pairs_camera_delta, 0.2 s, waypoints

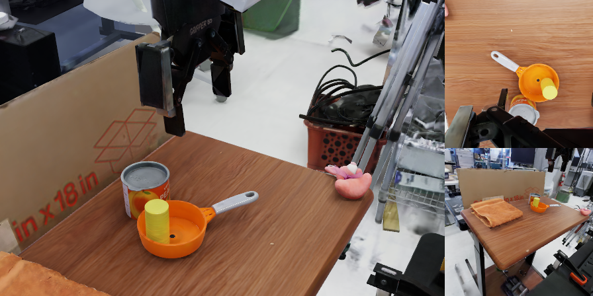R -23 -36 601, 7 83 55, -52 50 -70, 88. Camera 491, 0 -85 -53

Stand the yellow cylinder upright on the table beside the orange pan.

position x=-44 y=+38 z=+34 rotation rx=+0.0 ry=+0.6 rz=+0.2
